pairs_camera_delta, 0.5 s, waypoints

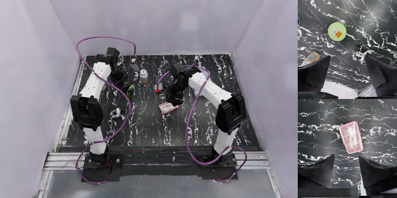R 136 8 951, -40 51 76, -11 -85 51, 59. L -153 -74 955, 35 30 89, 50 74 -45, 86. Camera 952, -2 -50 -87

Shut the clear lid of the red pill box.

done
